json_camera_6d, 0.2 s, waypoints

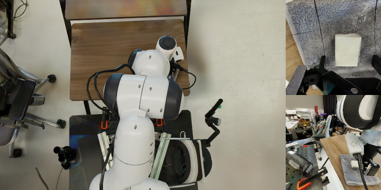R 98 -127 1353, 1 25 97, -87 -47 13, 88. Camera 1297, -1 -25 -97
{"arm": {"position": [0.098, -0.127, 1.353], "rotation": [-0.491, 0.845, -0.212, -0.871, -0.474, 0.128], "gripper": 0.088}}

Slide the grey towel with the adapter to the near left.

{"arm": {"position": [0.069, -0.120, 1.354], "rotation": [-0.444, 0.867, -0.224, -0.896, -0.427, 0.122], "gripper": 0.088}}
